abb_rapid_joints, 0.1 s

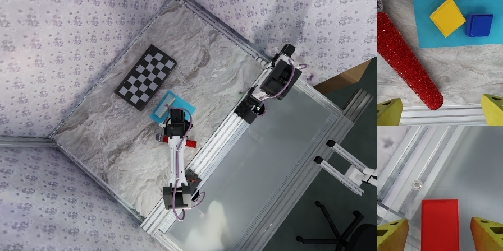R joints -84 78 29 -27 28 62, -59 -534 21, -46 -25 -85, -49 87 1, 60. L joints -50 92 71 -66 4 -54, 181 79 111, -3 -7 -100, 10 -99 7, 75. Camera 113 105 1087, 7 -8 -99, -78 -63 0
T_ROB_R: MoveAbsJ [-84.3,78.3,29.2,-27.4,28.4,62.5], vmax, fine, tool0;
T_ROB_R: g_MoveTo 59.6;
T_ROB_L: MoveAbsJ [-50.0,92.4,70.6,-66.0,4.5,-54.0], vmax, fine, tool0;
T_ROB_L: g_MoveTo 74.9;

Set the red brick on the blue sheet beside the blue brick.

T_ROB_R: MoveAbsJ [-84.5,78.7,29.2,-27.1,28.0,62.2], vmax, fine, tool0;
T_ROB_R: g_MoveTo 60.1;
T_ROB_L: MoveAbsJ [-50.2,85.9,66.1,-70.0,1.0,-74.9], vmax, fine, tool0;
T_ROB_L: g_MoveTo 75.2;
